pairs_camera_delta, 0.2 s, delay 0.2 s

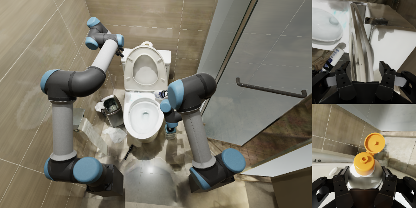R 117 -64 1295, 20 -28 94, 21 95 24, 57. L -255 -387 1234, 47 39 79, -10 -87 49, 56. Camera 1641, 0 -55 -84

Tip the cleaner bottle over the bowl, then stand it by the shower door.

R: position x=-34 y=+6 z=+7 rotation rx=+3.7 ry=-5.6 rz=-4.2 grip=-40 | L: position x=+0 y=+0 z=+0 grip=-1
